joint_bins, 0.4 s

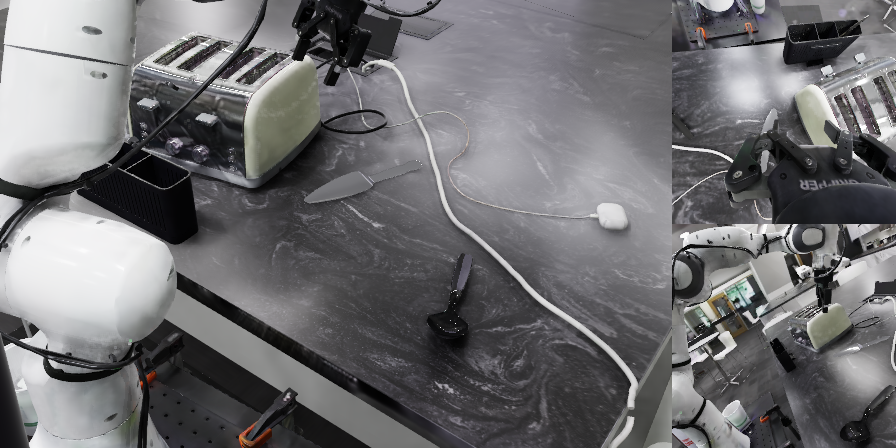R joints 11 29 -11 -80 20 87 13, 602 105 214, -35 26 -90, 32 94 15, 80. Camera -310 -517 738, 67 43 -60, 53 -85 0

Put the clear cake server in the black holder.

117 159 127 164 131 115 136 234
